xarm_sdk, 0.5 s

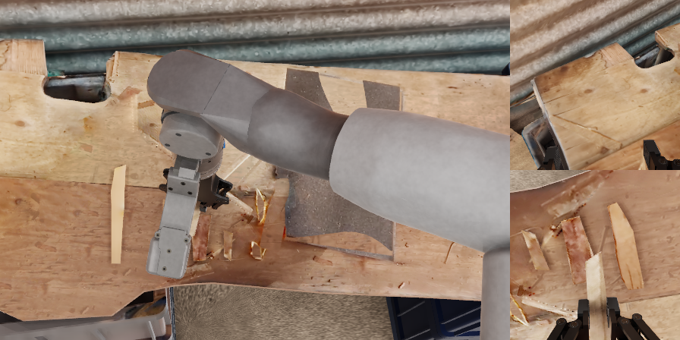R 437 -9 45, -1 0 -100, 21 98 -1, 15. L 467 411 197, 74 -36 -57, -43 -90 1, 72. Camera 150 -2 845, 38 -10 -92, -4 -99 10
right.set_servo_cartesian([437.1, -9.4, 45.1, -179.7, -0.7, 168.0])
right.set_gripper_position(175)
left.set_servo_cartesian([466.9, 410.6, 197.1, 178.5, -55.6, -24.0])
left.set_gripper_position(850)

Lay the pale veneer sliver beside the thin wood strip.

right.set_servo_cartesian([423.4, 41.6, 38.5, -179.6, -0.6, 176.4])
right.set_gripper_position(140)
